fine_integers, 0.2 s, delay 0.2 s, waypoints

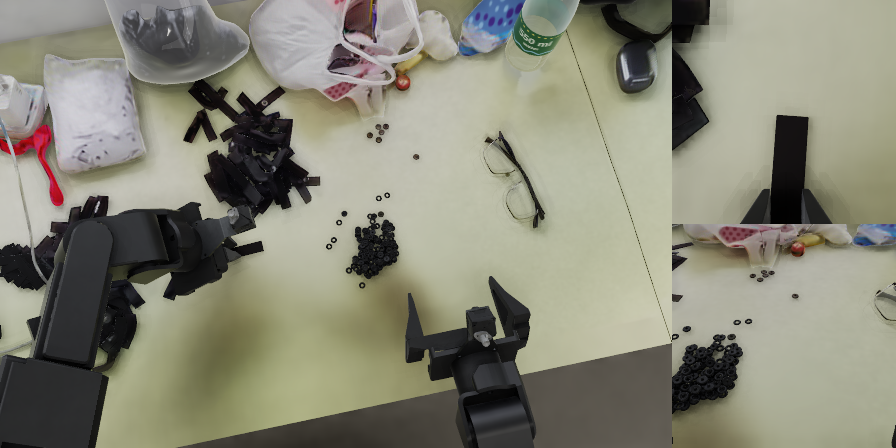R 442 -238 78, 93 -1 -36, -1 -100 1, 99. L 569 25 13, 6 -51 -86, -99 -11 0, 14. Camera 328 -66 926, 26 -6 -96, -21 -98 0
44186,-23794,7812,25736,9,17747,9908,56918,2504,1347,20388,-18206,5591,1378

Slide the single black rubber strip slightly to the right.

44184,-23794,7807,25739,8,17742,9908,57017,1051,2947,20399,-18299,5429,1130
